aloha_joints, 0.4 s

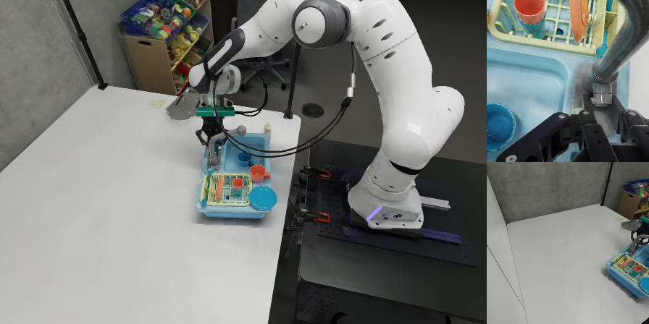R joints -32 47 11 -97 24 119 32, 568 -117 138, -13 57 -81, 95 31 7, 23. Camera 300 543 908, 14 -63 -76, -98 -22 0
[-0.554, 0.828, 0.186, -1.685, 0.411, 2.069, 0.559, 0.26]

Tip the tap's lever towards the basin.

[-0.672, 0.795, 0.276, -1.810, 0.542, 2.215, 0.308, 0.00]
